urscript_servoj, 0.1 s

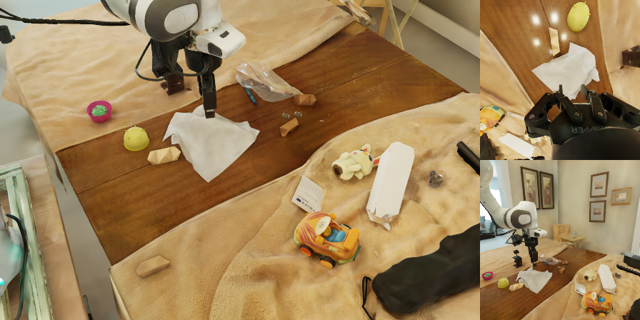R joints 5 9 9 -135 -5 145 34, 506 125 107, 3 0 -100, 27 96 0, 51. Camera 223 -638 777, 30 63 -72, 90 -43 0
servoj([0.0854, 0.1563, 0.1534, -2.3510, -0.0918, 2.5353, 0.5897])
rq_move(107)

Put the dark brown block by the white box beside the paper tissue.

servoj([0.0827, 0.3030, 0.1417, -2.1538, -0.0955, 2.4681, 0.5791])
rq_move(105)
